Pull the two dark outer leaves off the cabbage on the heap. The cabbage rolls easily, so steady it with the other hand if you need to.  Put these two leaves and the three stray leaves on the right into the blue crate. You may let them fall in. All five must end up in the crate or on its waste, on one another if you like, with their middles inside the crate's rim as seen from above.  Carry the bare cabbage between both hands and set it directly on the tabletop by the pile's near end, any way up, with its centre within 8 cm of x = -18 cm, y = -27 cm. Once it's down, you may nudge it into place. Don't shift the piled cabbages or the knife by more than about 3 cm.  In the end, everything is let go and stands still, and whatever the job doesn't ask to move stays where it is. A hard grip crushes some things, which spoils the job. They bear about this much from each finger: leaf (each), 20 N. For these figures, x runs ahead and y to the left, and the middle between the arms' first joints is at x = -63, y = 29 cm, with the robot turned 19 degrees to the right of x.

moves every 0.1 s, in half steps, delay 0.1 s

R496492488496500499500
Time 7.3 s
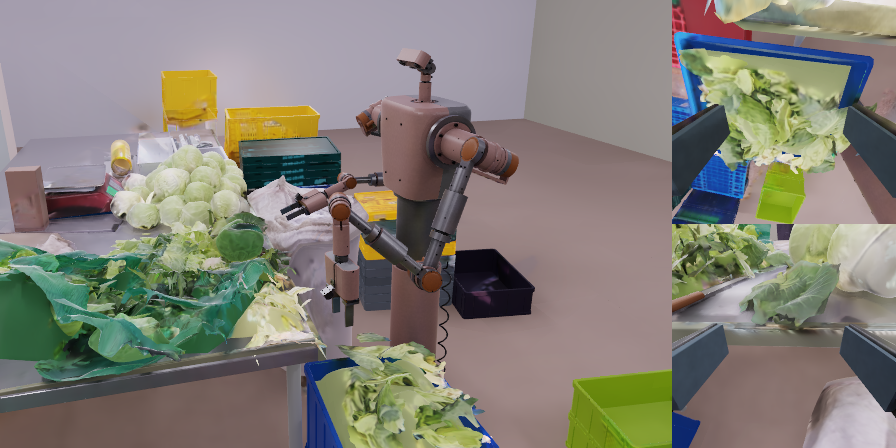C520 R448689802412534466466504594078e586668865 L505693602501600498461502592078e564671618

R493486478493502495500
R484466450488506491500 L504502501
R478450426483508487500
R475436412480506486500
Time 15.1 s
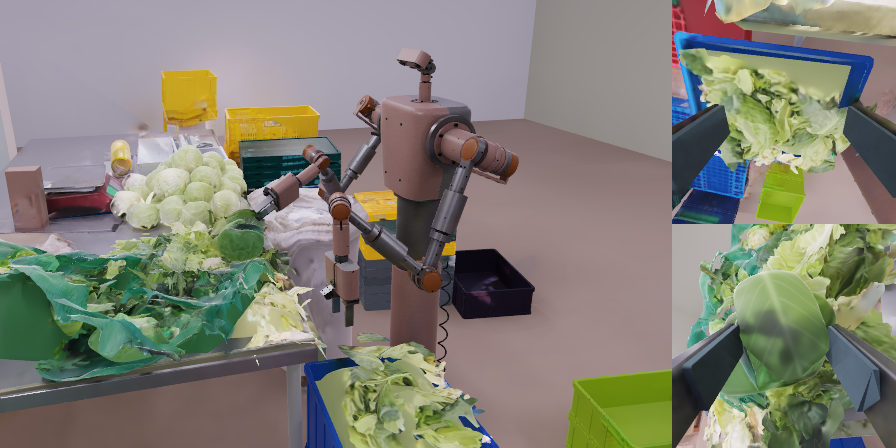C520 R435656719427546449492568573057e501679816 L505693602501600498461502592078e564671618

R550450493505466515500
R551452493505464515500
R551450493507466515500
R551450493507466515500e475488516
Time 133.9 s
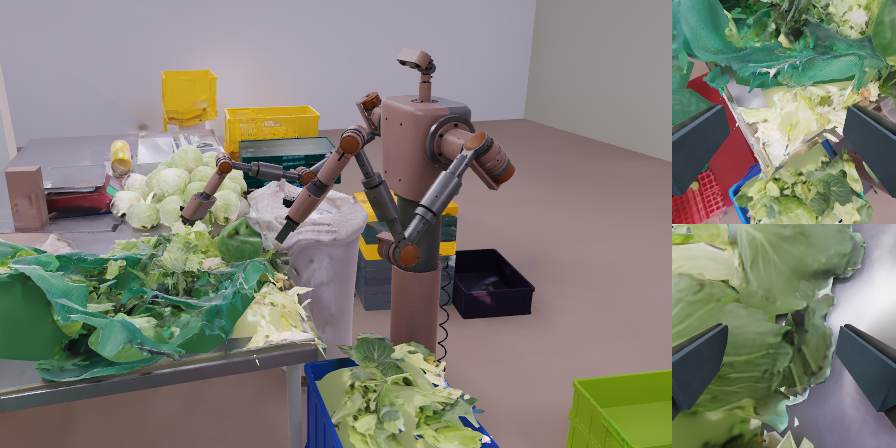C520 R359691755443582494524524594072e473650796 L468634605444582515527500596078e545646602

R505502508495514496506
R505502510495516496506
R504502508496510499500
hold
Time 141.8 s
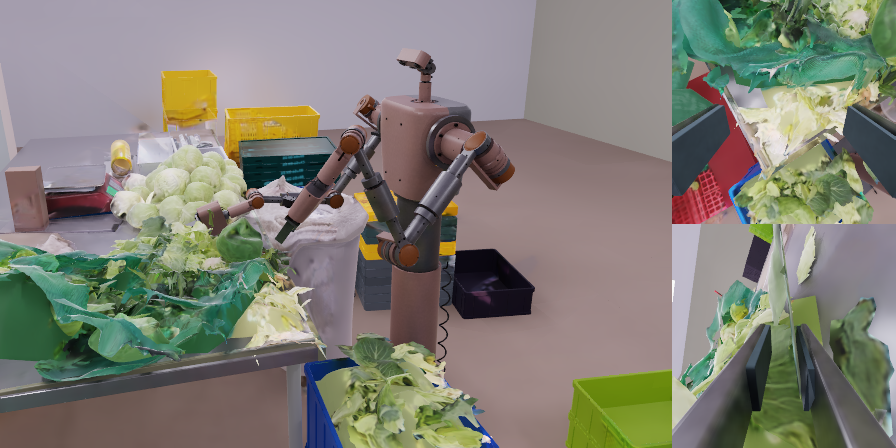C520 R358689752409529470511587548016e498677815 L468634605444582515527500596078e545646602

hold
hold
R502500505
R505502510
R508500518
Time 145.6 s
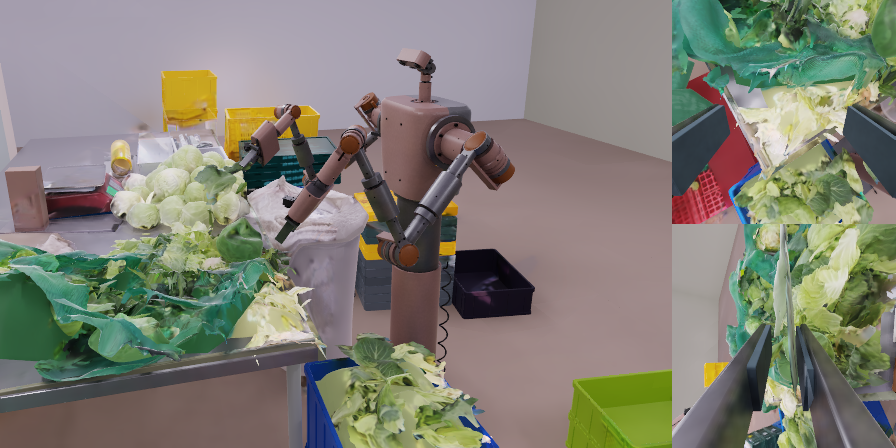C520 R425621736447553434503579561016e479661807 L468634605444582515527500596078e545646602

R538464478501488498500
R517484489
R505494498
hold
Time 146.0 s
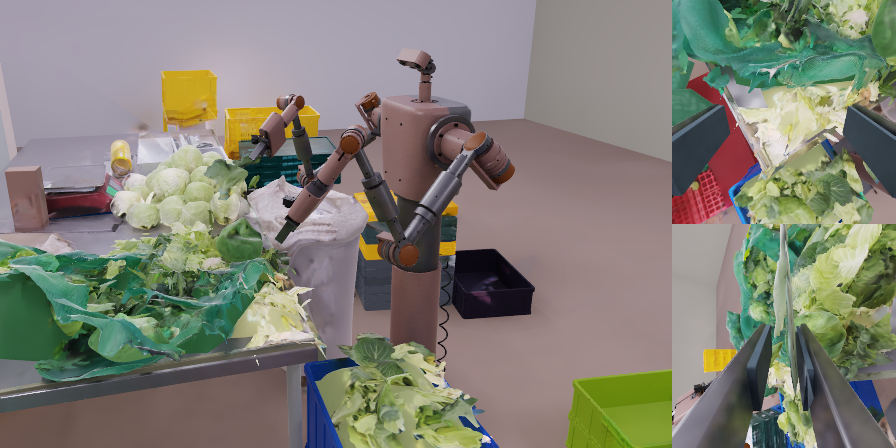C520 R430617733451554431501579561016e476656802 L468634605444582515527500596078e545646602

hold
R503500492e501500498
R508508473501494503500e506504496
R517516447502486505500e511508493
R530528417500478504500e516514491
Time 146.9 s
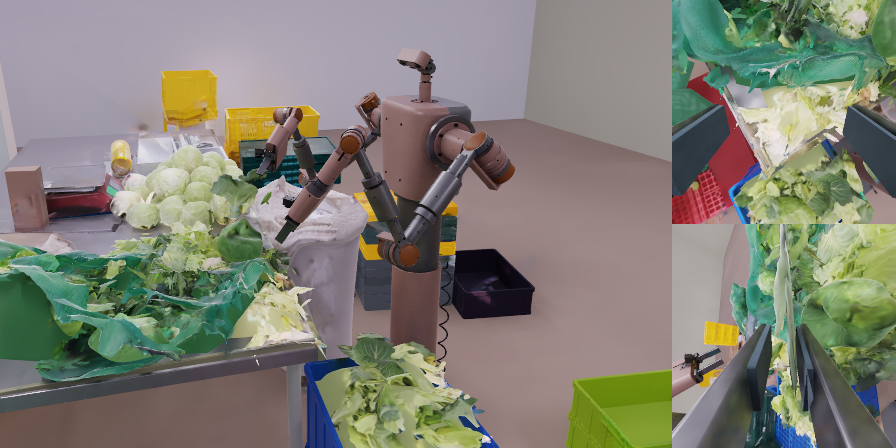C520 R443627703468551420480579558016e482661799 L468634605444582515527500596078e545646602

R612586352496460500500e540526483
R627594351494460500500e544528484
R640604358493464495500e547526483
R651610368492466493500e549526484
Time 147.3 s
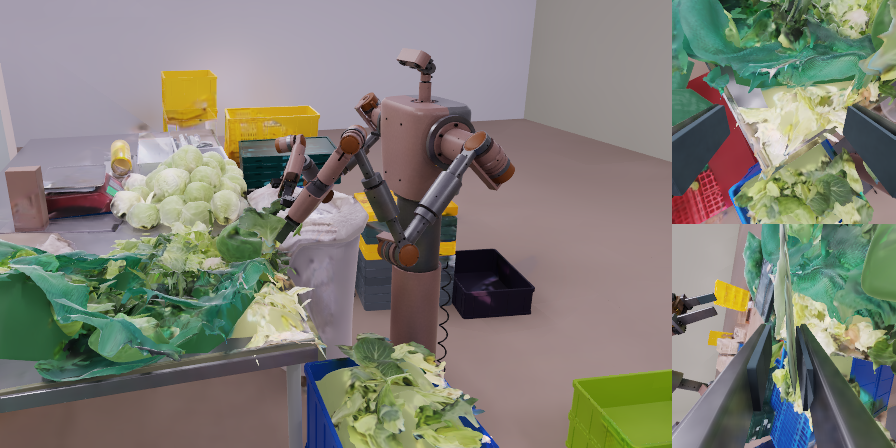C520 R467645673491547412466581547016e490666796 L468634605444582515527500596078e545646602

R656614383492470493500e550526486
R658616396492474493500e550524486
R656618412491478495500e549522488
R646616428492484493500e548522490
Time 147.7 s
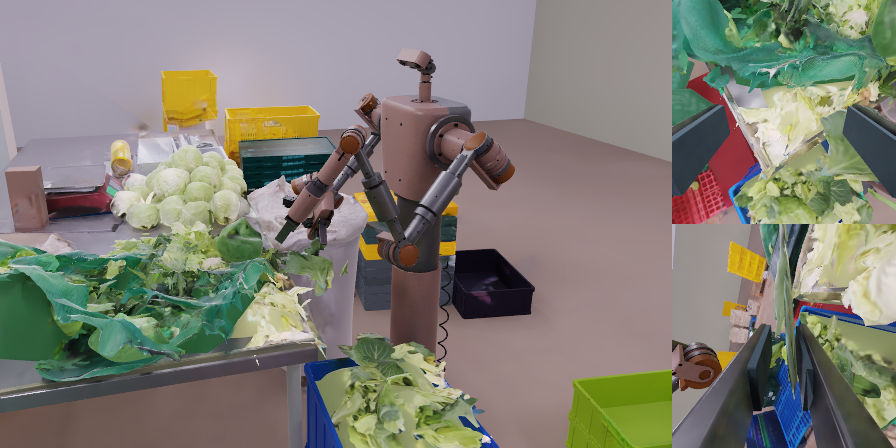C520 R498668651510540409461586534015e500671794 L468634605444582515527500596078e545646602

R636614443494488493500e548518490
R623606456493492495500e546516491
R610600468494494498500e541514492
R596594478496496499500e539512493
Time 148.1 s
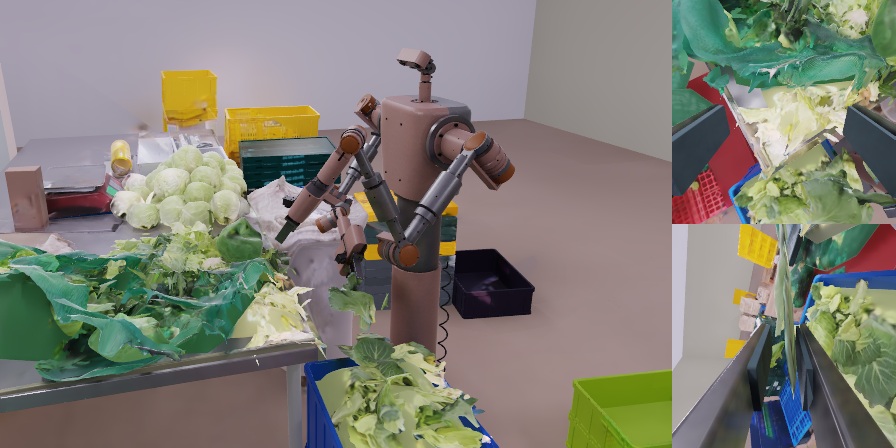C520 R523689641517535408461588527015e509675792 L468634605444582515527500596078e545646602

R580582487496500500500e534510493
R564568494e527508495
R548554496499500502500e521504495
R533538497499500502500e517504495
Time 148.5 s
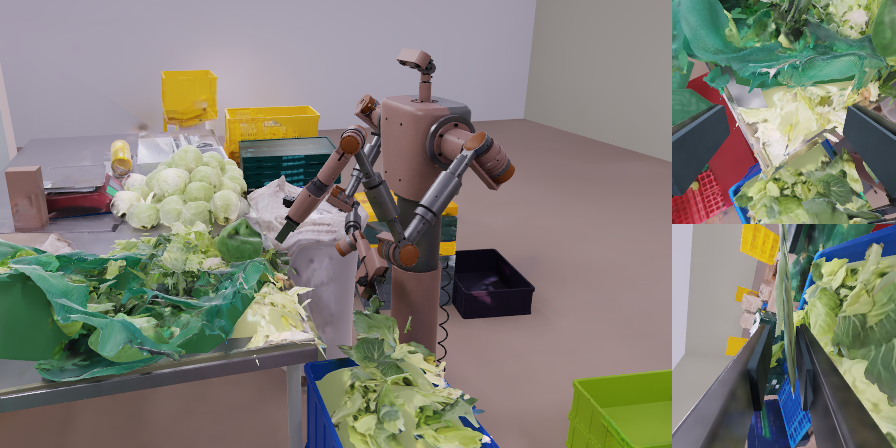C520 R536704640517534407461589525015e514676791 L468634605444582515527500596078e545646602

R520522499e511502498
R509508499e504502500
hold
hold
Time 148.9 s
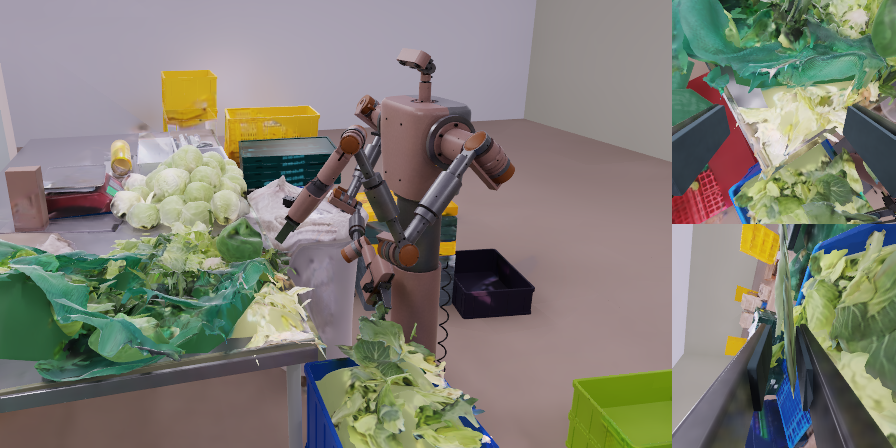C520 R538706639517533407461589525015e516677791 L468634605444582515527500596078e545646602

hold
hold
R500498500497500501540
R500500500497500501540
R500502500500500500528
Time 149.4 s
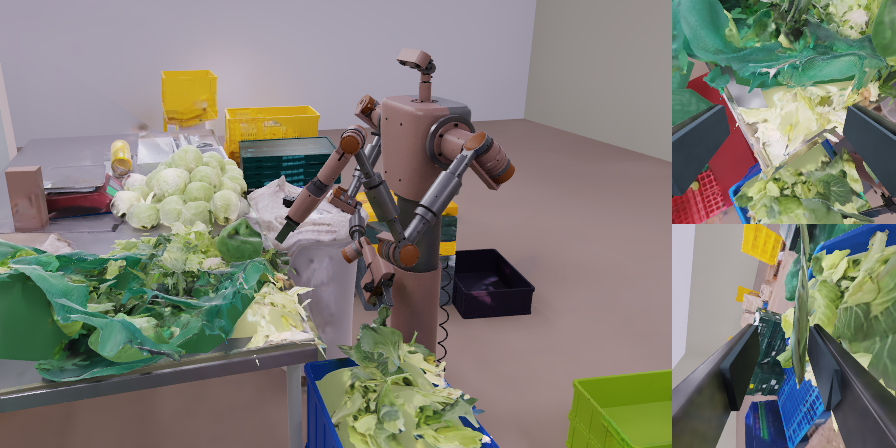C520 R539706639517532407461589524055e516677791 L468634605444582515527500596078e545646602

R500500500500500500506
hold
hold
hold
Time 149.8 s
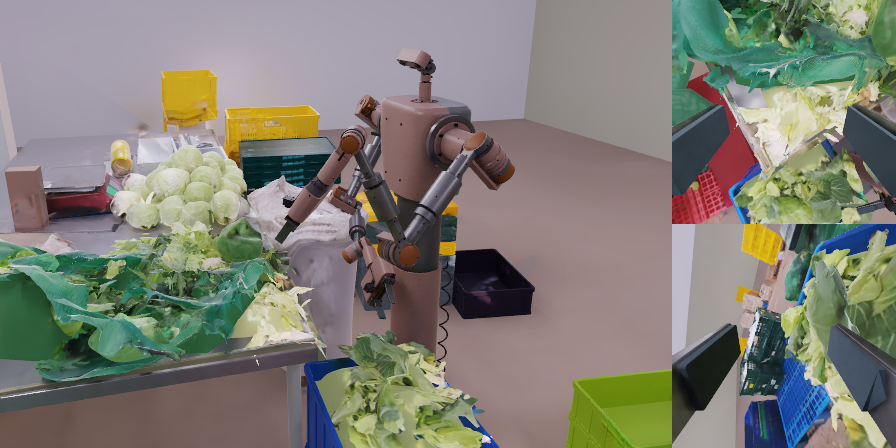C520 R539706639517532407460589524060e516677791 L468634605444582515527500596078e545646602

hold
hold
hold
hold
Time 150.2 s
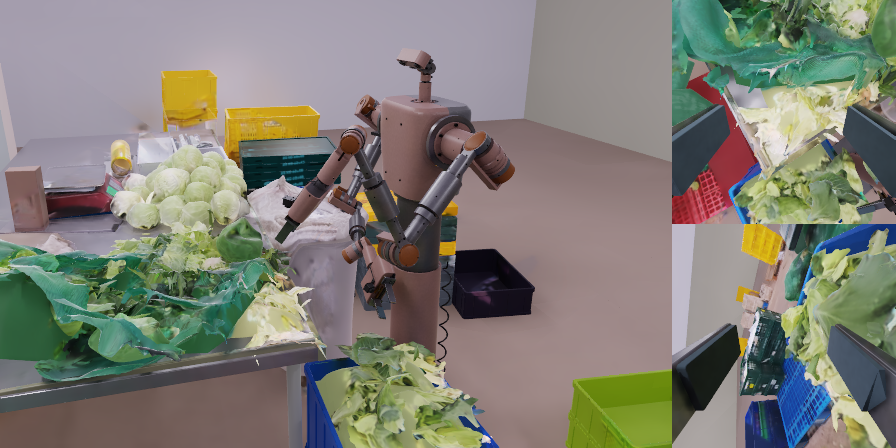C520 R539706639517532407461589524060e516677791 L468634605444582515527500596078e545646602

hold
R499490508
R496482518
R488460538e546530543
R482446555501500503500e552534555
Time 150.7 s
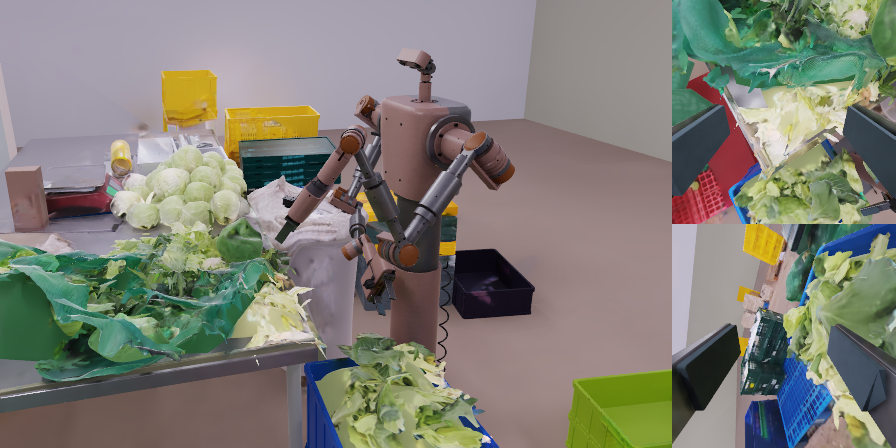C520 R539702643517532407459588523060e518679795 L468634605444582515527500596078e545646602

R463434565504500508500
R449434569503496516500
R436434570504494523500
R431436573506494525500
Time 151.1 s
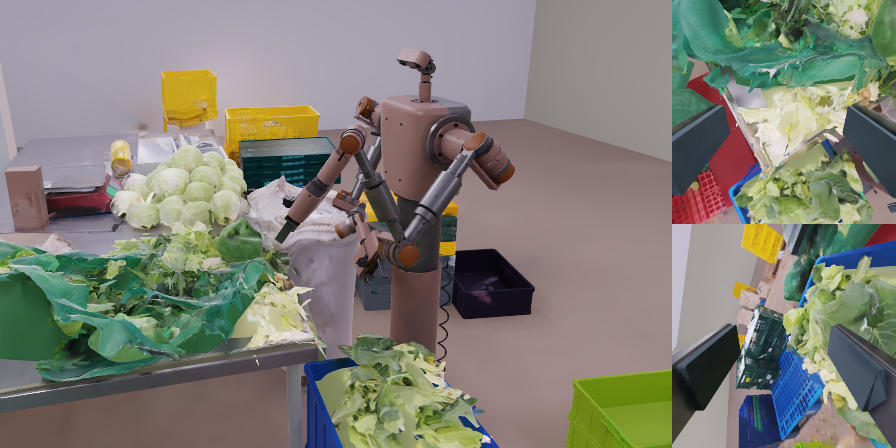C520 R531690657517537409451583525060e517682805 L468634605444582515527500596078e545646602

R429434572505494527505
R429436572505492527505
R430436570506492525500
R430434570506494525500
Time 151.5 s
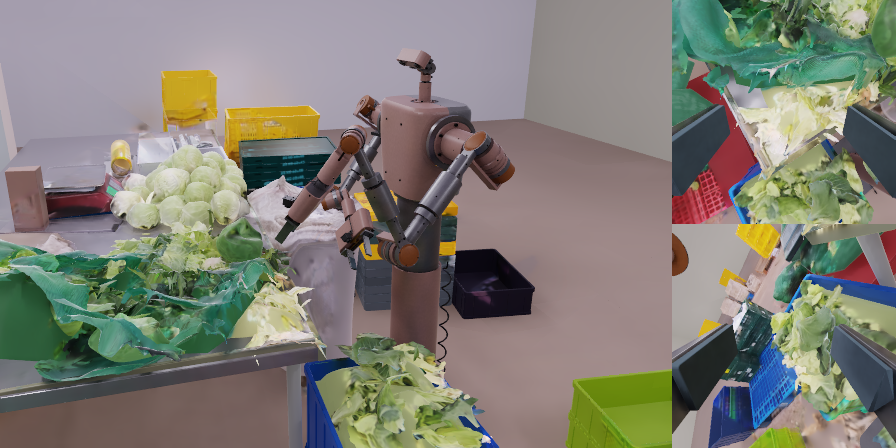C520 R517677671514544411435572525065e503679812 L468634605444582515527500596078e545646602

R429434572505492527500
R429434572505492527500
R429434572506494525506
R430434570507494526506
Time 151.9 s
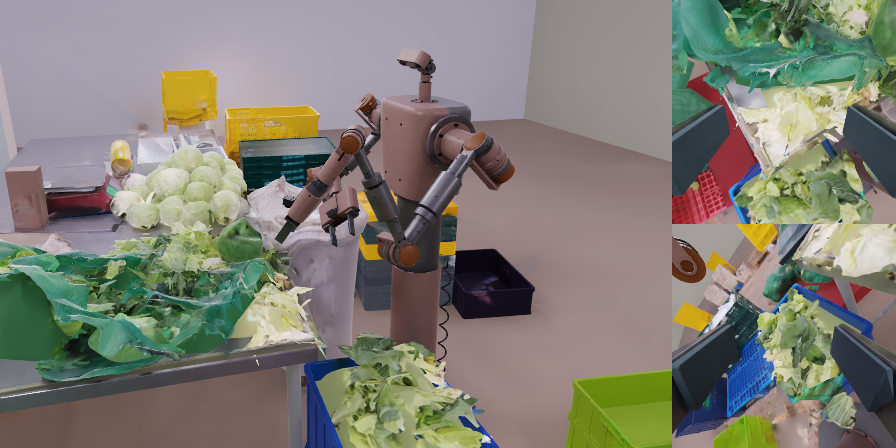C520 R503664686511550414422558524069e487671819 L468634605444582515527500596078e545646602

R430436570507492528500
R430434570505492527500
R429434572506494525500
R429434572506494525500
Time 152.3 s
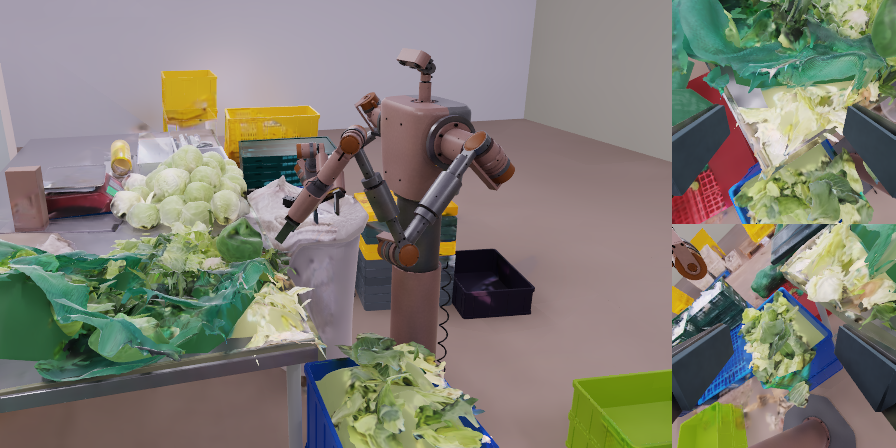C520 R490651700506556417411541521070e473660826 L468634605444582515527500596078e545646602

R429434572506492525506
R429434572506494525506e466460528
R430436570506494525500e478470520
R435438566504494523500
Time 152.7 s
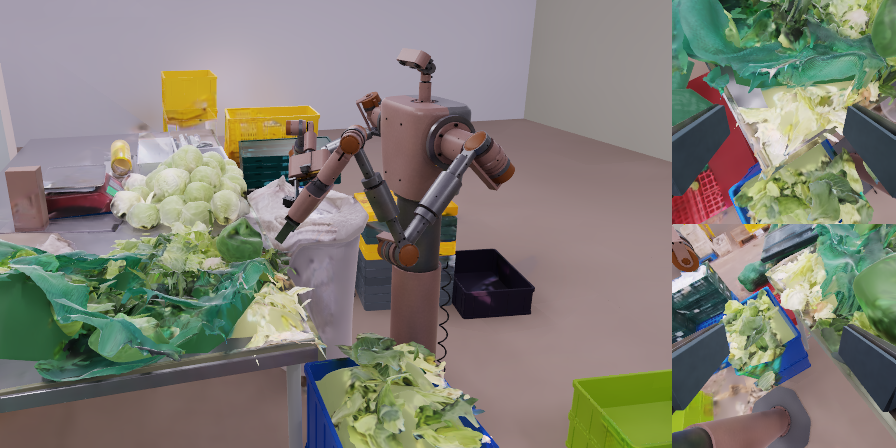C520 R476639715500560420404522517076e464651832 L468634605444582515527500596078e545646602

R453454547503496516500
R467468531503498510500e497494497
R484486515e506508485
R497494503
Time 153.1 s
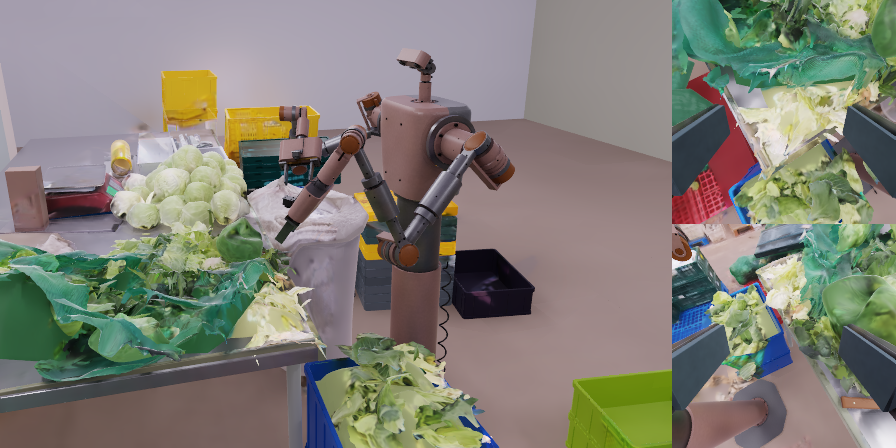C520 R468632722496562421402513515076e462647834 L468634605444582515527500596078e545646602

hold
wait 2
R494500498e500500500
R481506495501500503500e503504499
R460512494501498503500e505506498
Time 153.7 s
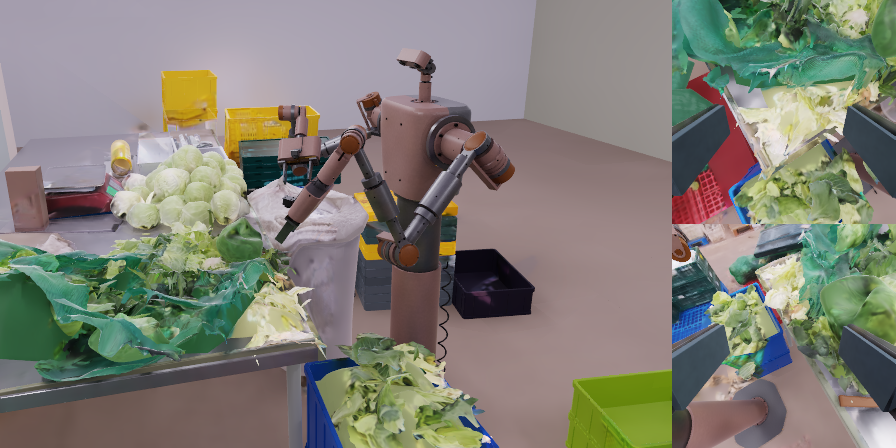C520 R467632722496562422402512515076e463648834 L468634605444582515527500596078e545646602

R440520491503496503500e507510498
R423532489503496503500e508512496
R414542490505496504500e510514495
R407556493505496504500e511516493
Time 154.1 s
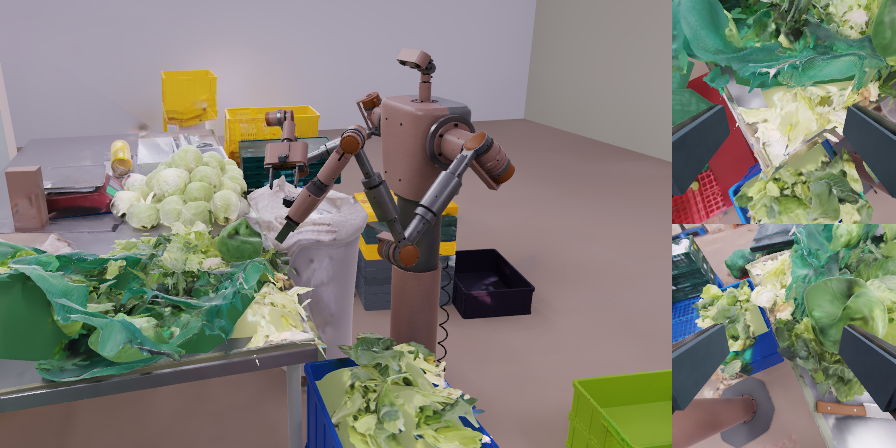C520 R450640720497564423401507510076e464651833 L468634605444582515527500596078e545646602

R404566499507494505500e513516494
R406578506508494503500e513516494
R411586510508494503500e513516494
R420592513508492503500e513516494
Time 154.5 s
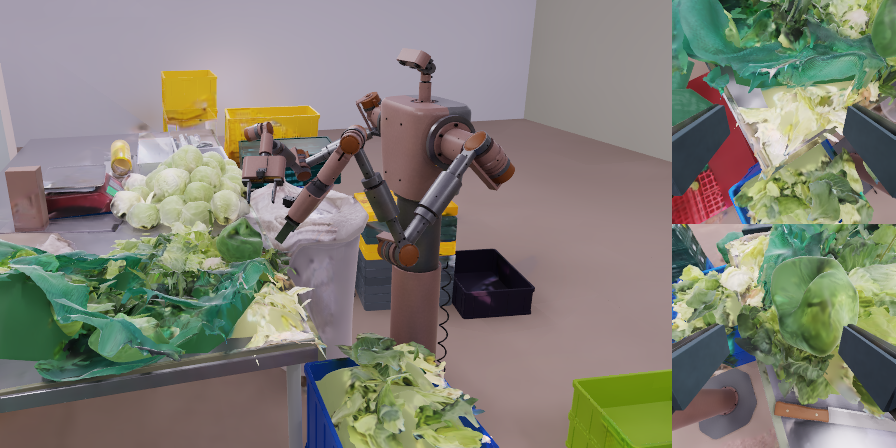C520 R433654721498568426400502505076e467653832 L468634605444582515527500596078e545646602

R432592516508492501500e511514493
R444586518508494501500e510512495
R457574518506494500500e510510497
R471558515504496500500e507508498
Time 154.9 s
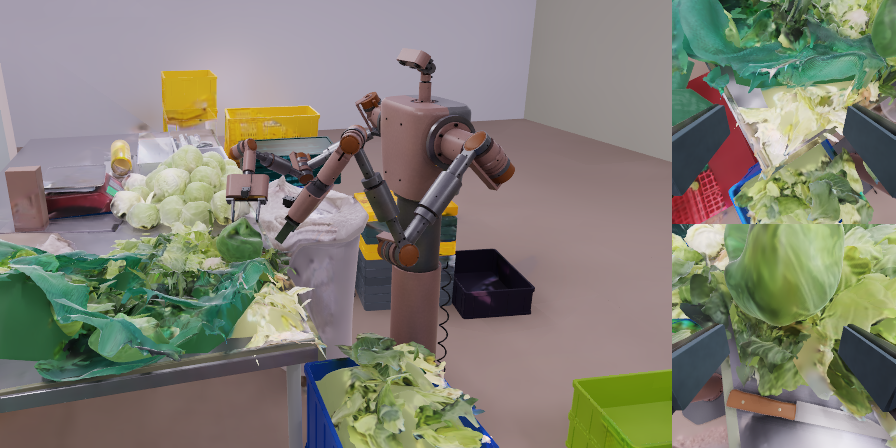C520 R421671724501571430400500498076e468656831 L468634605444582515527500596078e545646602

R484536509e506506500
R494514504e502504501
hold
hold
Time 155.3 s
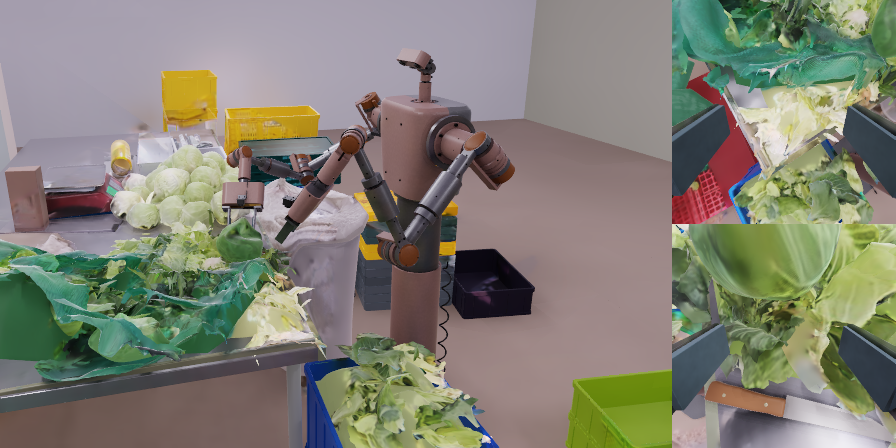C520 R419675726501572431400500498076e469657830 L468634605444582515527500596078e545646602

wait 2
L496502505500504500500e500502500
L481510523500516500500e497498503
L462522546500528500500e492494505
L445534567501540498500e486490508
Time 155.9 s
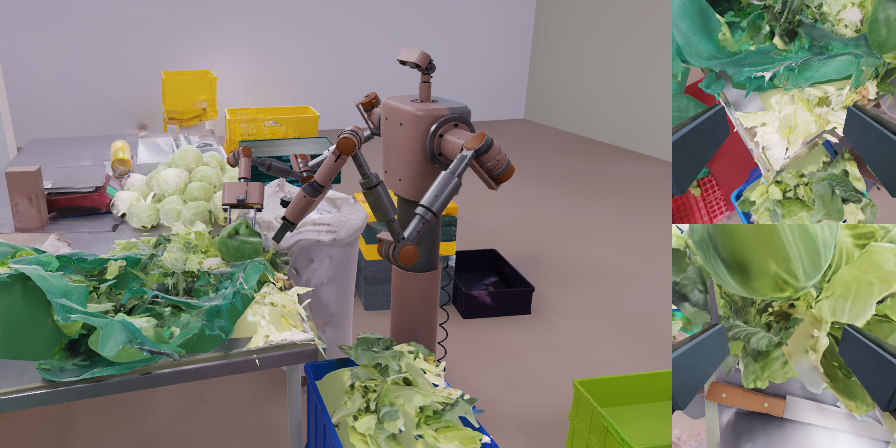C520 R419675726501572431400500498076e469657830 L464636609446582521537501593078e543645603

L439544586501550496500e479486509
L436552600505554498500e476482513
L437558609506556500500e476482513
L440566612510554502500e476480514
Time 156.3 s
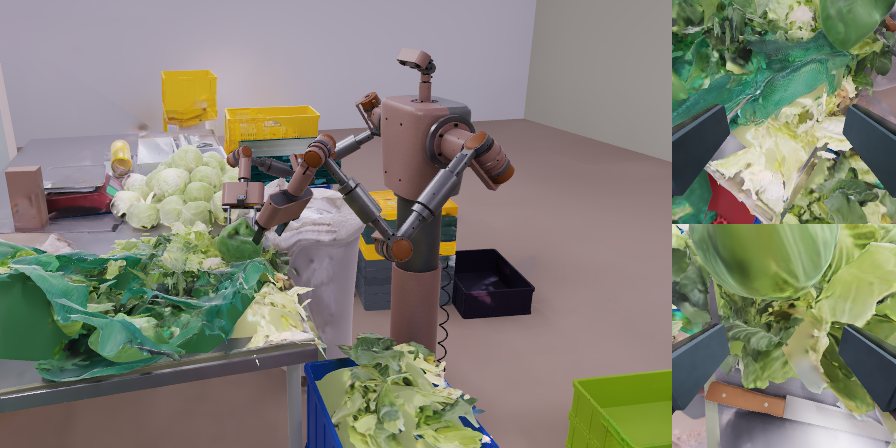C520 R419675726501572431400500498076e469657830 L449648632460580544574499568078e539642605

L447568610512550502500e475478516
L454570602514544503500e475478516
L461568590513538505500e476478514
L466564575511530504500e477480515
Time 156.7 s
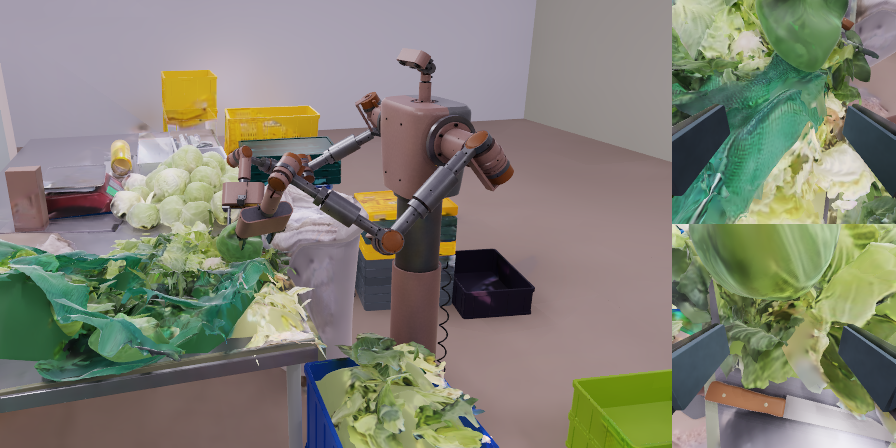C520 R419675726501572431400500498076e469657830 L439662652474575561591499541078e534638608

L472558560509522505500e480482514
L478550547507516505500e485486512
L485538531505510504500e488488509
L492522516504506501500e492492505
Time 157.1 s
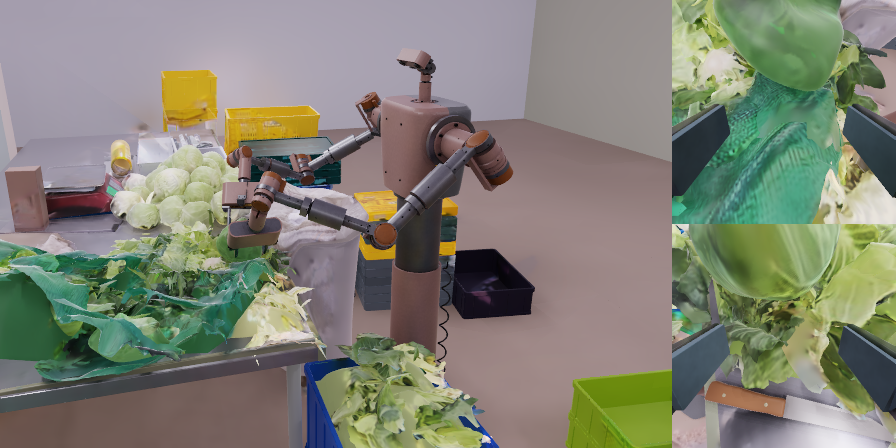C520 R419675726501572431400500498076e469657830 L435670660478571567595500531078e532636610

L496510505e497496503
hold
hold
hold
